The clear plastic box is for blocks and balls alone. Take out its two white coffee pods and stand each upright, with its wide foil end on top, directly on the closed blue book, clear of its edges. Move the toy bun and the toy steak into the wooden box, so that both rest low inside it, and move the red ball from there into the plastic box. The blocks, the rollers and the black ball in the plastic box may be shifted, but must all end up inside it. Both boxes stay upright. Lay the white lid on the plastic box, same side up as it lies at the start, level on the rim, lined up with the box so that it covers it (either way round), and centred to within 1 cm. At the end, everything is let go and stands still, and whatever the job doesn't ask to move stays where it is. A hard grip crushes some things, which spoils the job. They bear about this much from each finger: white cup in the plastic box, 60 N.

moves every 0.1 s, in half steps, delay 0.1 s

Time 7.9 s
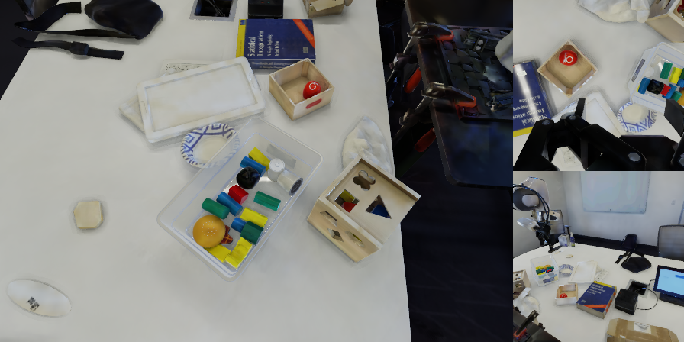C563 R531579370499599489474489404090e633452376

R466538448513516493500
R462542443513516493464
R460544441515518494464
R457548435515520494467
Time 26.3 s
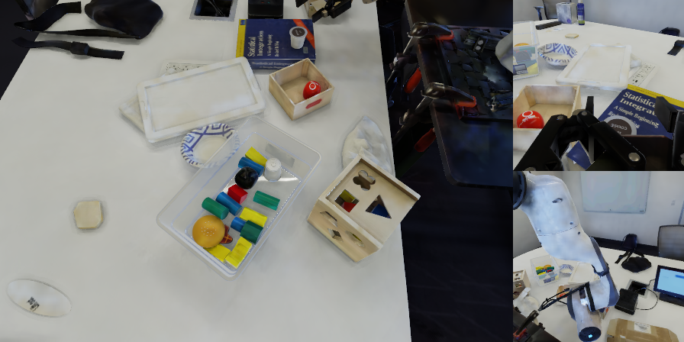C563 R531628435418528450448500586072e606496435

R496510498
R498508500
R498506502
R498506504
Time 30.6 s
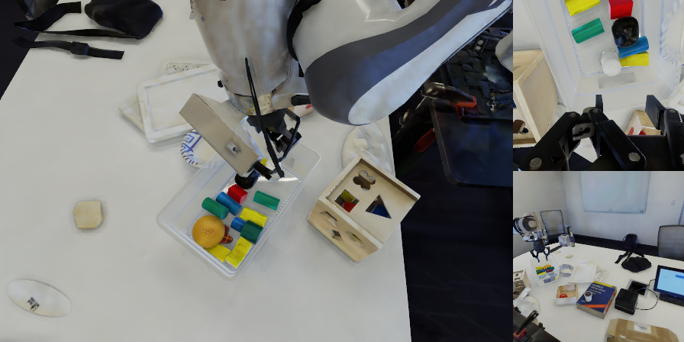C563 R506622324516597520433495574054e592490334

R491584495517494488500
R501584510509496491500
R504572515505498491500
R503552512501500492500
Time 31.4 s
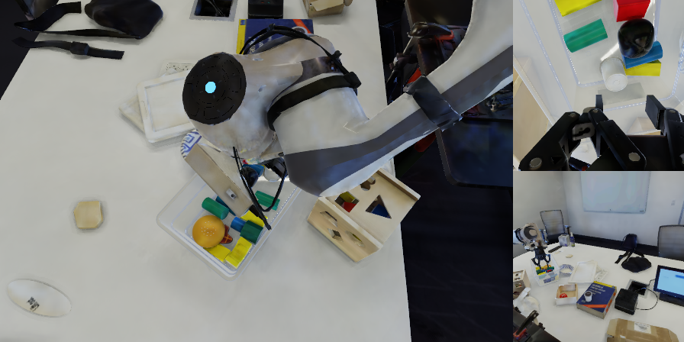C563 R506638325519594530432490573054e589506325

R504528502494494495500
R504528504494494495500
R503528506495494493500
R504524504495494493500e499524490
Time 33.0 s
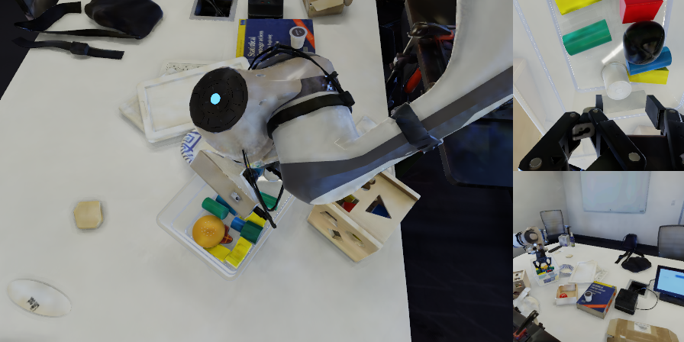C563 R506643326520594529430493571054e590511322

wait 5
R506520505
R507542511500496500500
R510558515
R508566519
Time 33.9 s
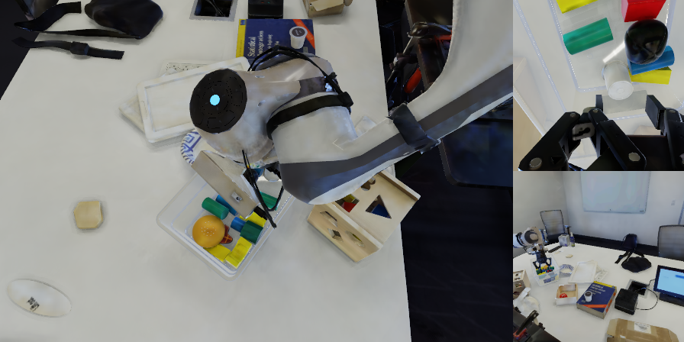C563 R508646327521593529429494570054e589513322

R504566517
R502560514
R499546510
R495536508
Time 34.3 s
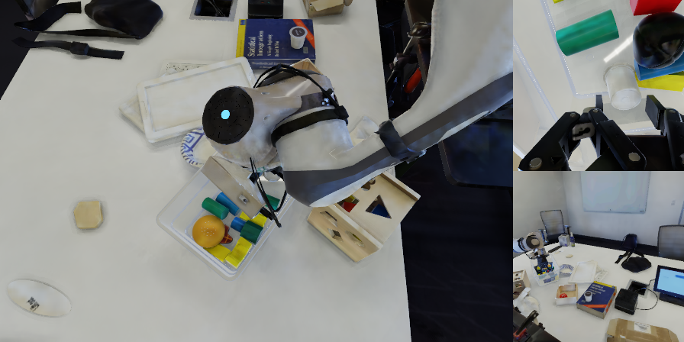C563 R510654330521593530429494570054e588517322

R494524503e503520492
R490516499e503516492
R488510499
R486506502502496504500
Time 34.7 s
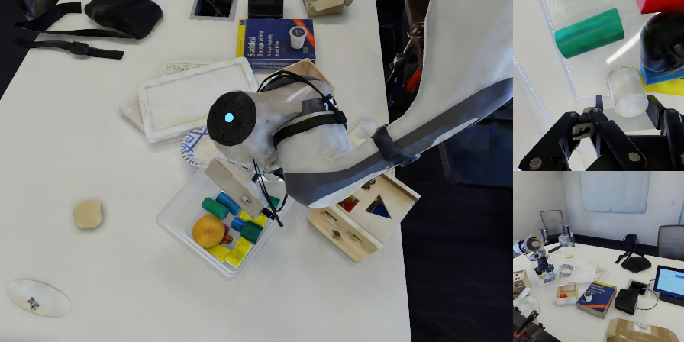C563 R511657330522593528429496571054e588518322

R485504504502496504460
R487504505502496504460
R489506505502498504460
R494504503502498504460
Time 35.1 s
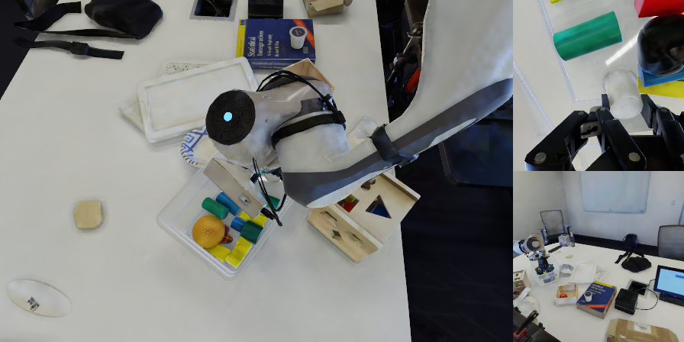C563 R510656330521594528429495570038e588519322

R496504502502498502462
R496504502502500502462
R502492498502500502462
R509480495e518484486
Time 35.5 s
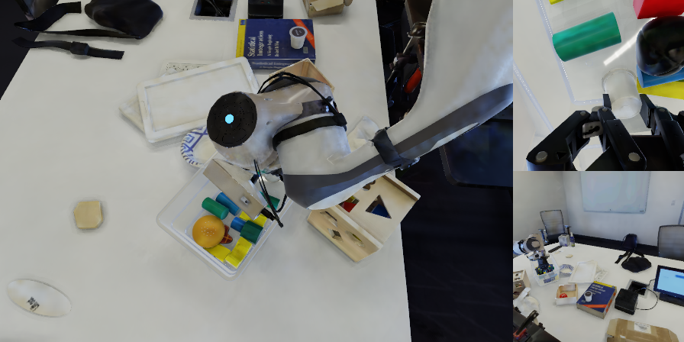C563 R509656330520594529428494569038e589519321

R511448491
R513416491
R512384487
R512358483496502496490
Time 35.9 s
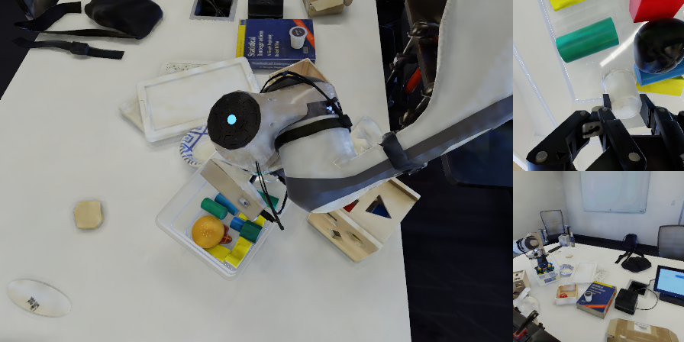C563 R507651328516594531427490568038e591516319

R512346481497504494490
R514344483497504492490
R521366488497504490490
R525390493499504490490
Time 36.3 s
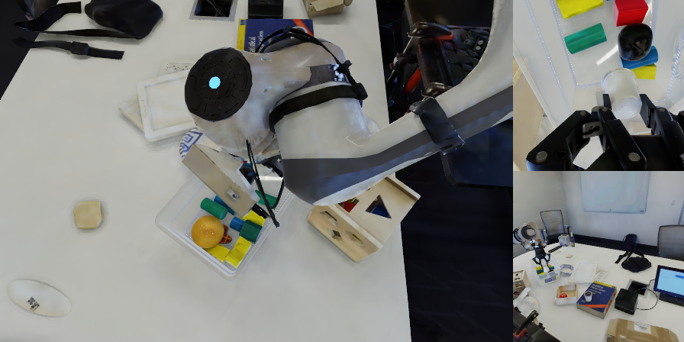C563 R503631324515594529428490568038e595507319

R530428501499502490490
R533456508501502490490
R535474512503502492490
R535482514503502492490
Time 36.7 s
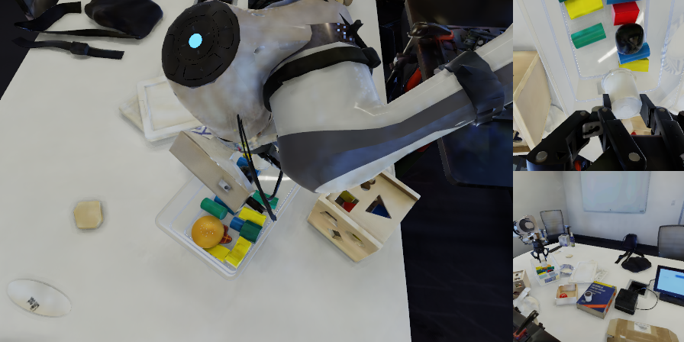C563 R503624322516595528428492569038e596503320

R533482514503502492490
R529480511503502492490
R525480507501502494490
R520482502
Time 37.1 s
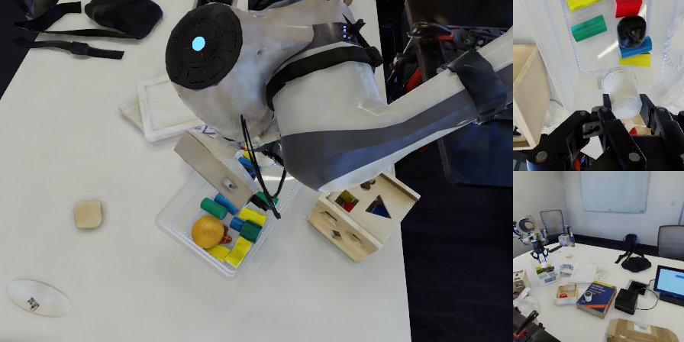C563 R505624324518594530427492568038e596501320

R514488498
R509496495
R504502496
R500506498
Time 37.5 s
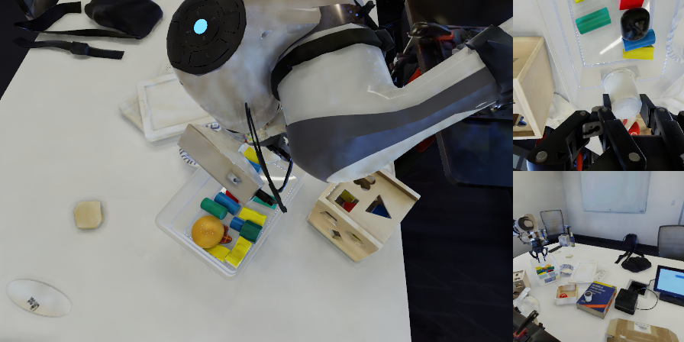C563 R507621324519594529428494569038e597499321

R496506500
R494506499
R492504501
R492504501
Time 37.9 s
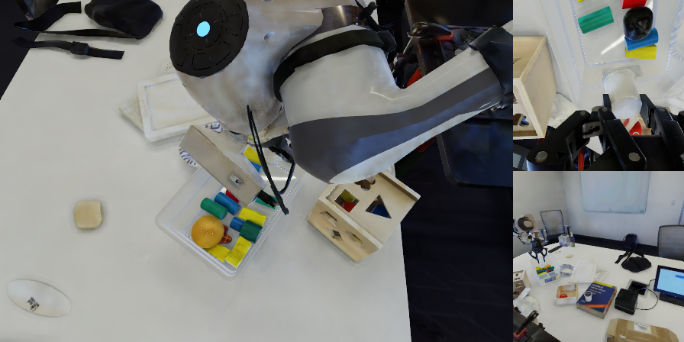C563 R508622324520594529428494569038e597499321

R492504501
R492504501
R492504499
R492504497
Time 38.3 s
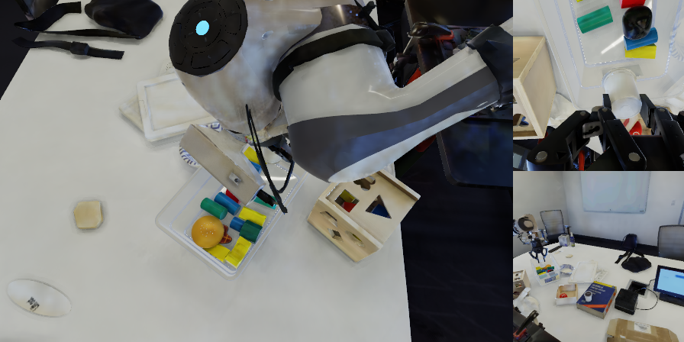C563 R507622324520594529428494569038e597499321

R492502497
R492502497
R494502499
R494504499
R496504502
R498504502
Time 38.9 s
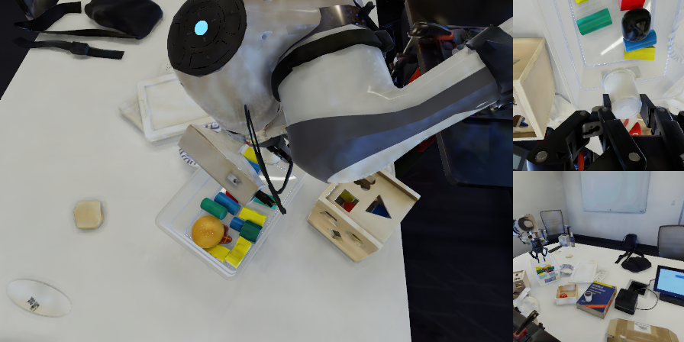C563 R507622324519594529428494569038e597499321

hold
hold
hold
hold
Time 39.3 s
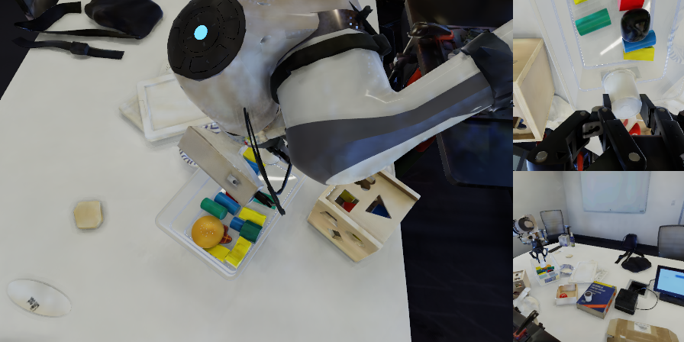C563 R507622324519594529428493569038e596499321

hold
R501498524490502501490
R501498548481502504490
R504498575469502505490
R514494588461500504490
R523488585457500503490
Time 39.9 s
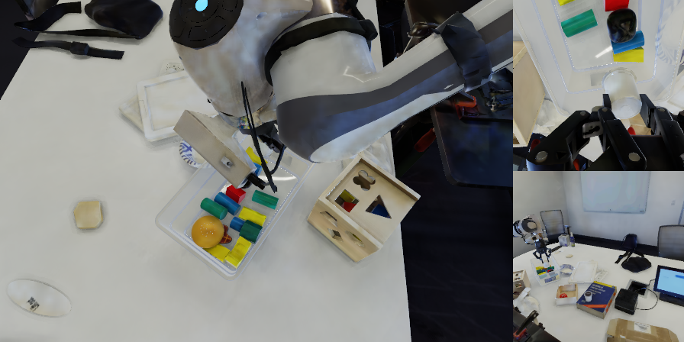C563 R503624333516596522429495571038e594497325

R529484580455500503490
R532482574453498505490
R533484568455498505490
R532484570457496507490
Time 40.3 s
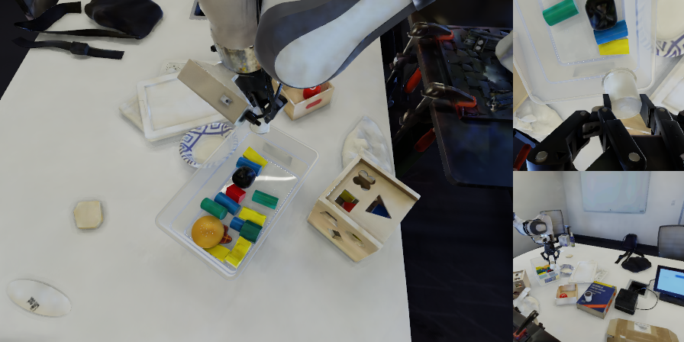C563 R502624348513599504430507572038e591490336

R530484574457496507490
R528486570459496507490
R526488573458496511490
R524488575458496513490
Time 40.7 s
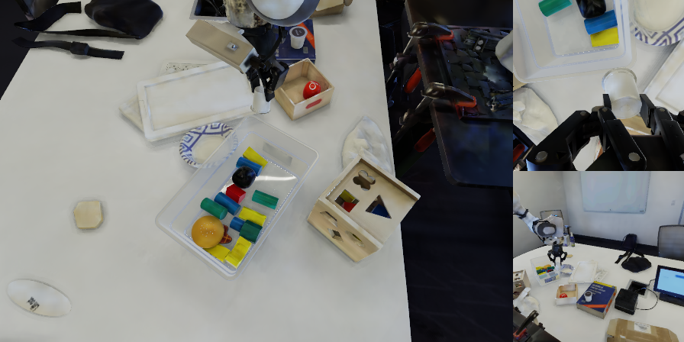C563 R503624360511599488430516570038e587486347

R524490575460496514490
R523490577462496516490
R524492575462496518490
R524492573462496518490
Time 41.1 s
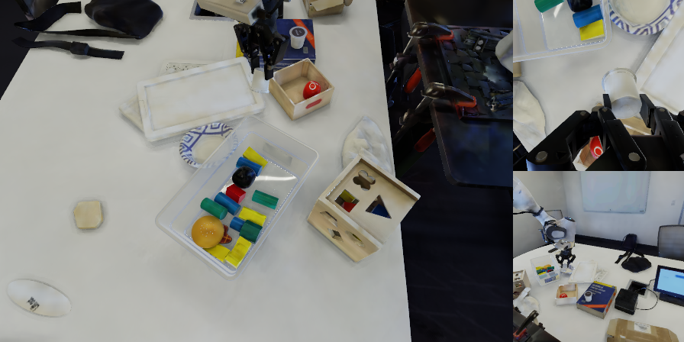C563 R502624376503595470429523566038e584484361

R523490543470496513490
R521492543472496515490
R515492544472496519490
R512494558469496523490
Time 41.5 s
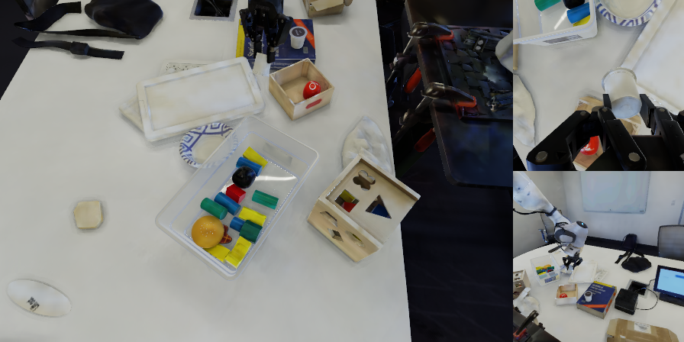C563 R503625387496591458427526563038e582484372

R511496546476496517490
R508500553476496519490
R504506557477496524490
R501512566475496527490
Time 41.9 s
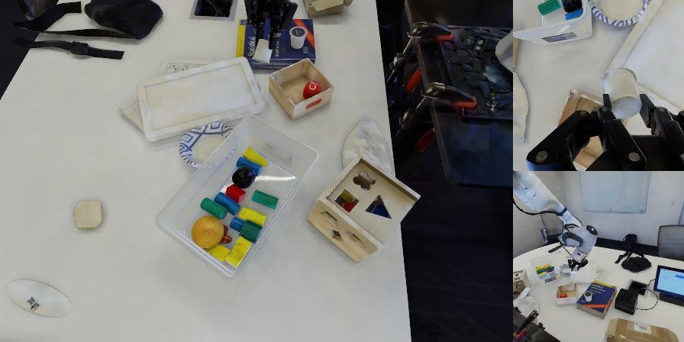C563 R504623398488585448424526560038e582485382

R501518579475496529490
R501520585474496531490
R497522582476496534490
R495522580478496534490
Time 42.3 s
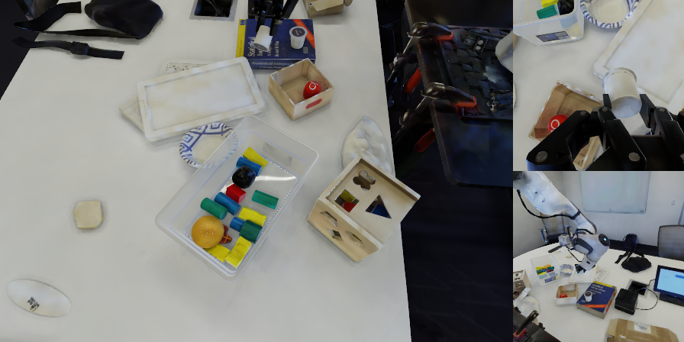C563 R505625412477576439421522557038e581490393

R491522579480498536490
R492522574480498534490
R491524576480498534490
R491524579480498536490
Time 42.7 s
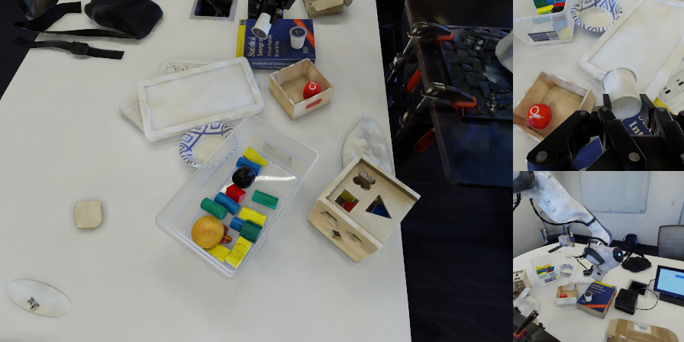C563 R505626425465565432418514555038e582497406

R489524577482498536490e512582590
R489534577482498534490
R489542577482498534490
R488546569482498532490
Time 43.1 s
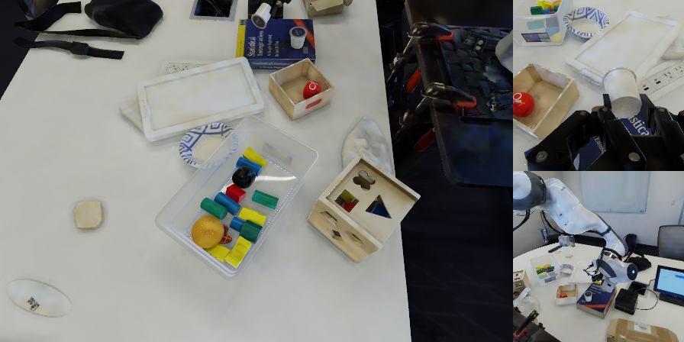C563 R505628437457554428417507555038e584506417

R489570543487496525490
R488586519492496515490
R486584498497496510490
R485578486499496506490
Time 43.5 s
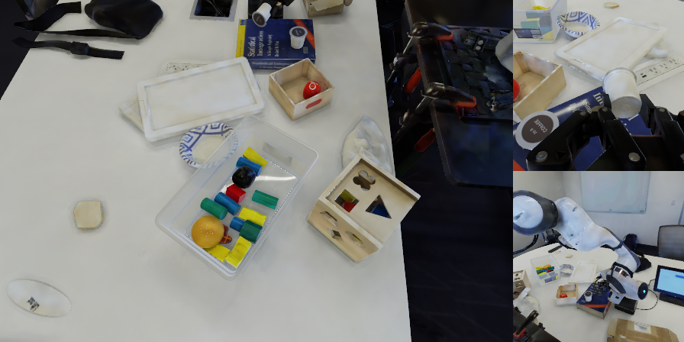C563 R505638446451545425417502555038e587521427

R485566486499496506490
R489546491
R492538495
R496534498
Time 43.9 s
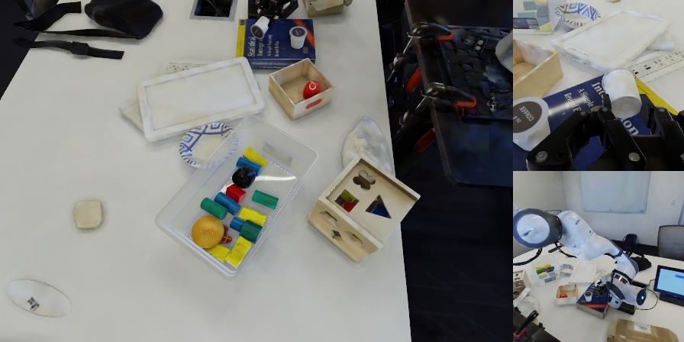C563 R504645444452545425416501554038e586528427

R496526496
R498520496
R499514494500498504532
R499512494500498502532
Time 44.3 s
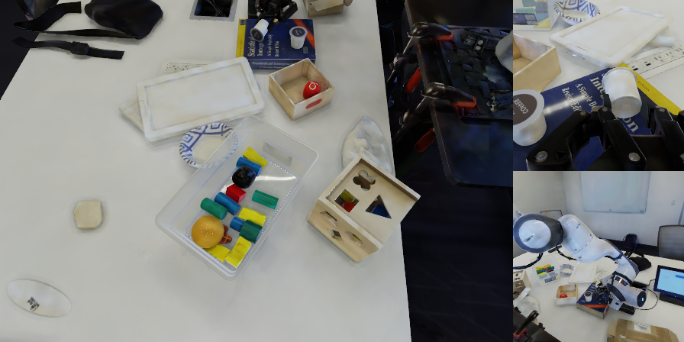C563 R503647445452545425416501554038e586531428

R499510492500498502532
R501510490500498502525
R501510490506498497516
R501510490515498492506
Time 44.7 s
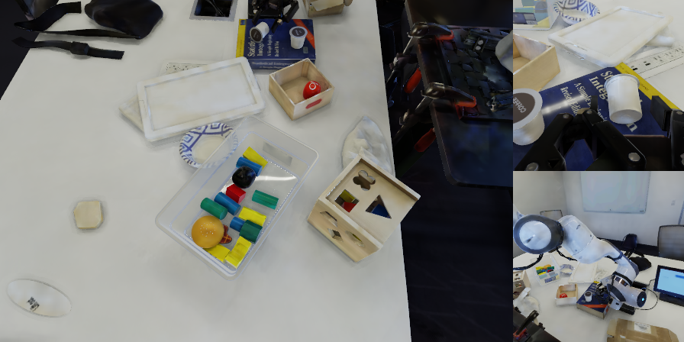C563 R503648445452544425416500554070e586531427

R499508492528500483500
R501506494539500476500
R505498491544500471500
R511490489546500467500
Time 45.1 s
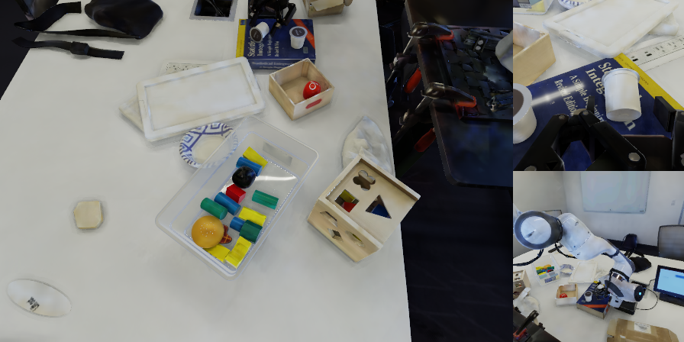C563 R500651444456557431415498553070e582528422

R519486490546502465500
R527486493548504463500
R531486493546504463500
R535486496546504463500
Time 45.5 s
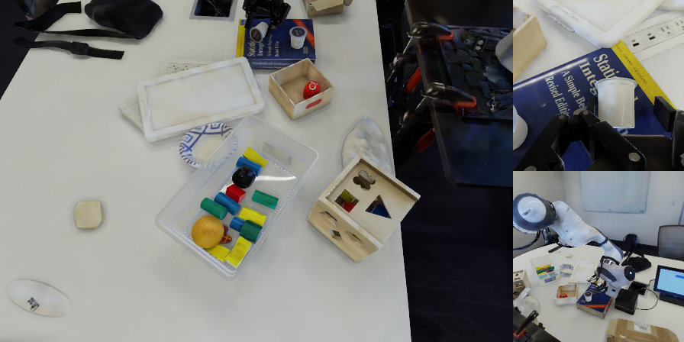C563 R498652443465577447415498552070e576519410

R535484496546504465500
R534484500548504465500
R532484500548504465500
R530482501548506467500
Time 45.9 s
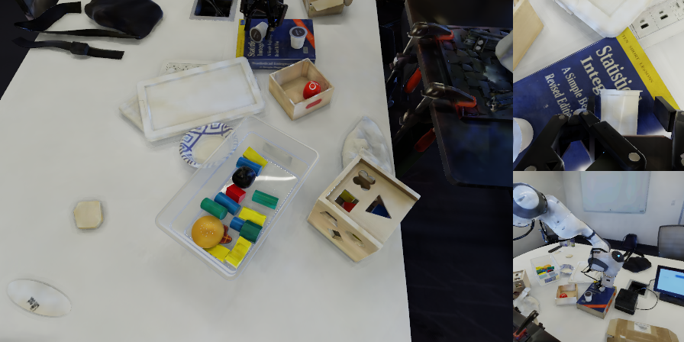C563 R499653442477590463415499552070e572515398

R528482503548506467500e489472404
R527482507548506469500
R525482509548504469500
R525484513548504471500
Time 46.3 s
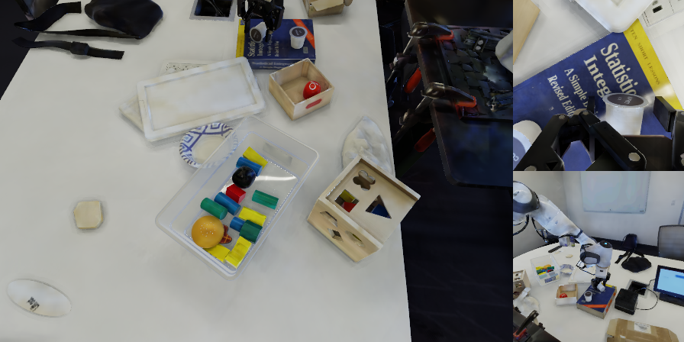C563 R499652440493599487415501552070e569515382

R522488517550504471500
R520490518552504472500
R516490520552504472500
R510490521551504474500
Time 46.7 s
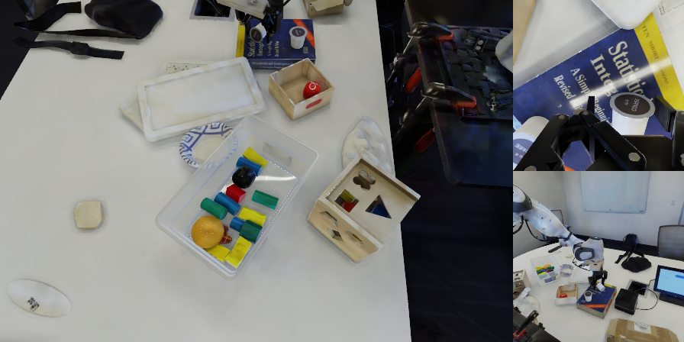C563 R501652439506600506415502552070e568518371

R503488523545502477500
R502488522538502480500
R501486524526502487500
R501482526515504494500
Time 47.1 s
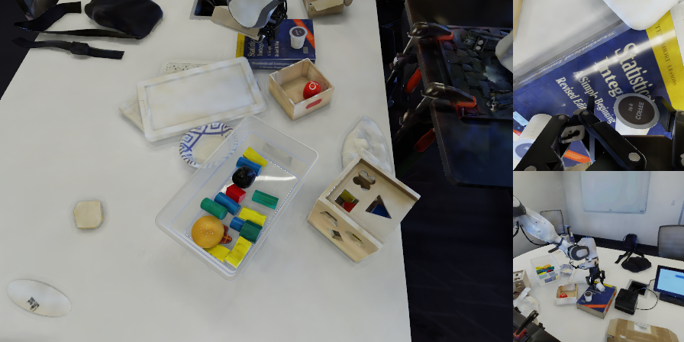C563 R502653439518595527415501552070e569526360

R501480524508504497500
R500476522504504498500
R498474518
R498476514
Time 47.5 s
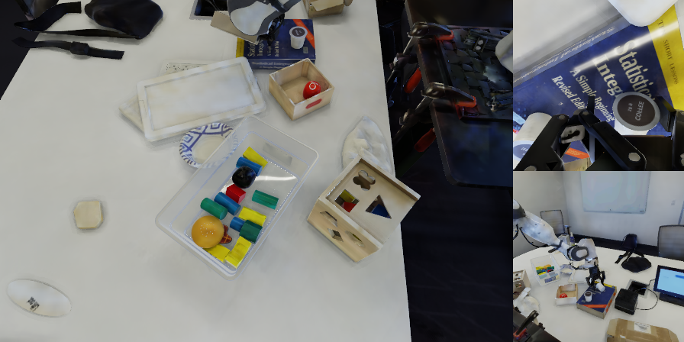C563 R502653441519594530415500552070e569528358

R499480510
R500488504
R500492500
R500496496
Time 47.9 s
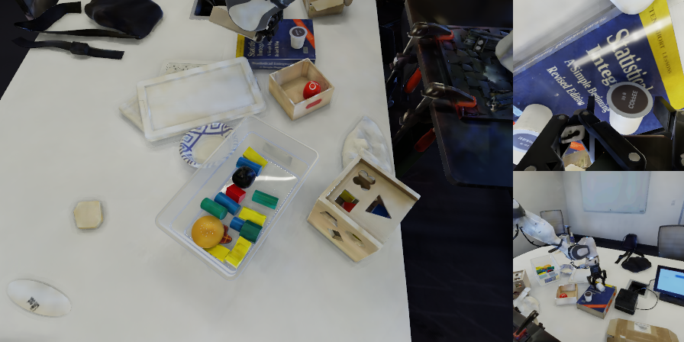C563 R502651442519593531415500553070e569528359

R500496496
R500496496
R500498496
R502500496
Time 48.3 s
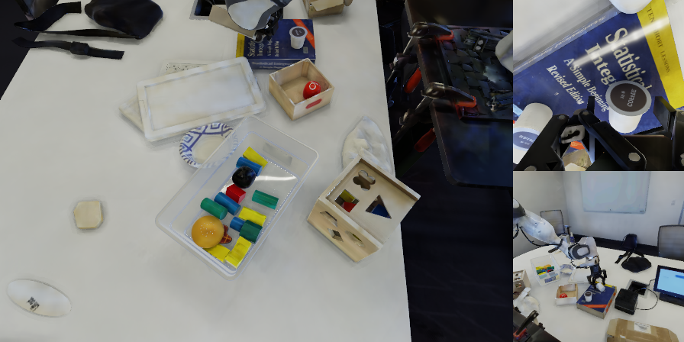C563 R502651442519593530416500554070e569527359

R502502496
R504504496
R504504496
R504502496
hold
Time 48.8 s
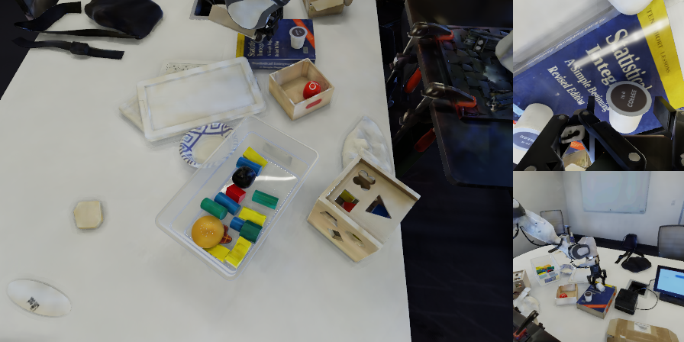C563 R502651442519593530416500554070e569527359

hold
hold
hold
hold
hold
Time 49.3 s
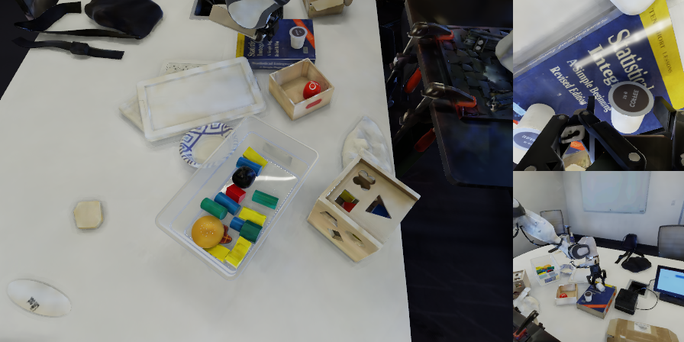C563 R502651442520594529416501554070e569527359

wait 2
R497502510
R498502518
R498502518
R498502516
R497502512502498500460
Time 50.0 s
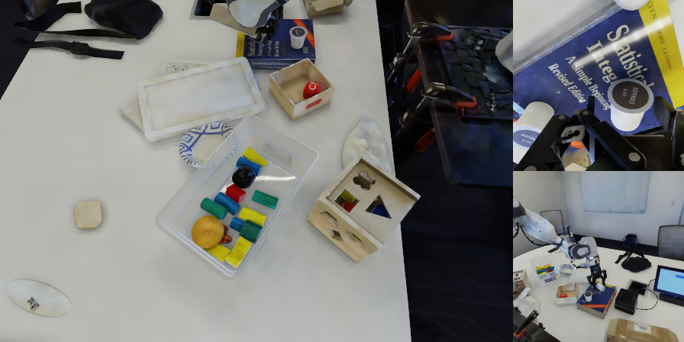C563 R503651443520593530416500555070e569527360

R495502508502498500460
R494502503500498500460
R496502504500498500460
R496502504500498500460
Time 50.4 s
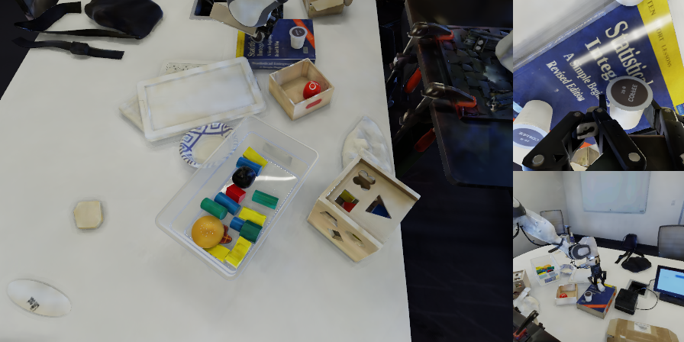C563 R503651444519593530416500554040e569527360

R496502504500498500460
R496498504493498505460
R496492502485500510460
R496490500470502519490
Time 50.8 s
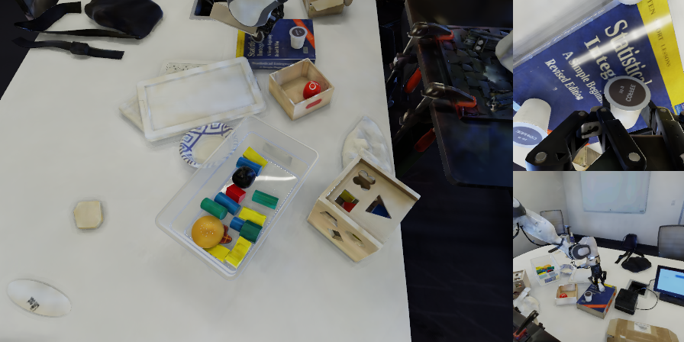C563 R502651445518594529415500553040e568525362

R499484494459502526490
R501484490450502531490
R504484484448502532490
R504484480446504532490
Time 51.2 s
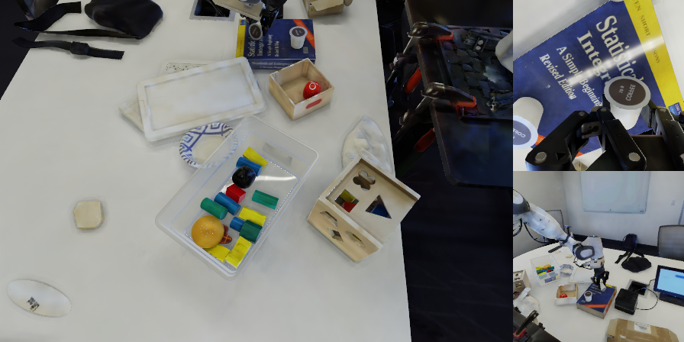C563 R501650446506599510415500553040e568519372

R505484476448502532490
R505486474448502532490
R507488471448502530490
R510492469447502528490
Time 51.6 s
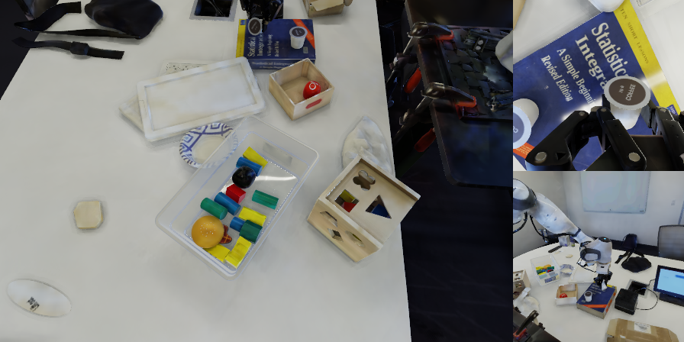C563 R500648447489598486415498553040e571511387

R510494469447502528490
R507496471446502530490
R503498474448502530490
R499502476448502530490
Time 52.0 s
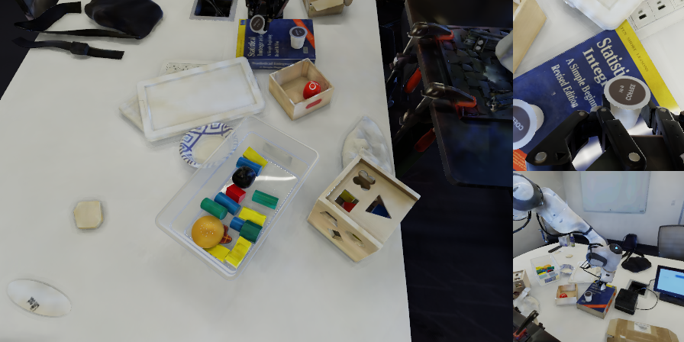C563 R501647445475589462415499553040e575509401

R497506477448502530490
R494512479448502528490
R496522483448502528490
R496530483451500527490
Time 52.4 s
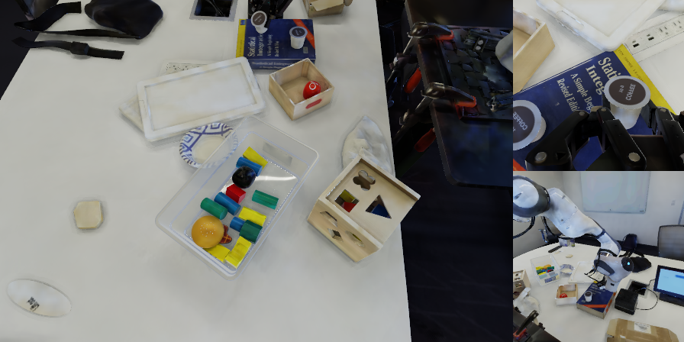C563 R501643444462572442415498553040e580513414

R496534483453500525490
R494542483462500520490
R492550483470500513490
R492546479479500506490
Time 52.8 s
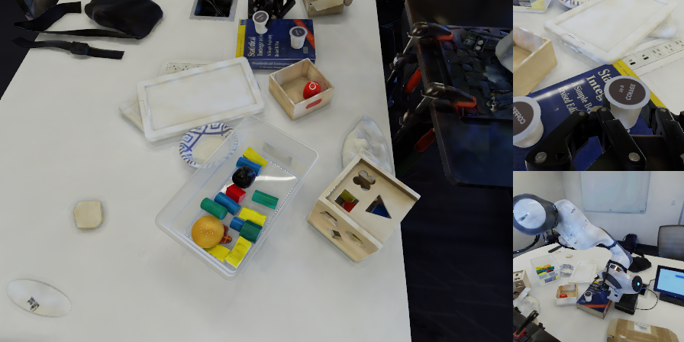C563 R502645445454555431416497554040e584521423

R493538477486500500490
R493530475490500499490
R495524475492500497490
R498522478492500495532
